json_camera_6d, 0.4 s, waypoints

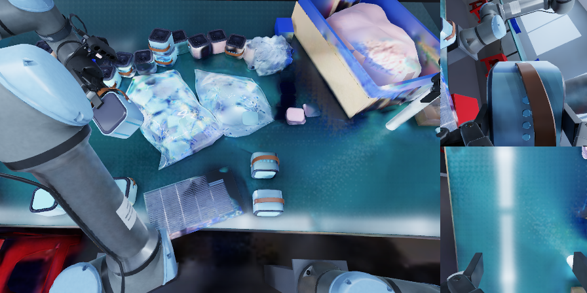R 487 -64 512, 1 44 90, 3 -90 44, 88. L -272 -94 558, 62 74 -25, -27 -10 -96, 71. Camera 766, -1 -45 -89
{"right": {"position": [0.487, -0.064, 0.512], "rotation": [-1.000, -0.022, 0.018, 0.028, -0.896, 0.444], "gripper": 0.088}, "left": {"position": [-0.272, -0.094, 0.558], "rotation": [0.736, -0.662, -0.141, -0.271, -0.097, -0.958], "gripper": 0.071}}

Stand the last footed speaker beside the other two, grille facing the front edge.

{"right": {"position": [0.487, -0.064, 0.512], "rotation": [-1.000, -0.023, 0.019, 0.029, -0.896, 0.442], "gripper": 0.088}, "left": {"position": [-0.260, -0.094, 0.558], "rotation": [0.746, -0.657, -0.110, -0.246, -0.118, -0.962], "gripper": 0.045}}
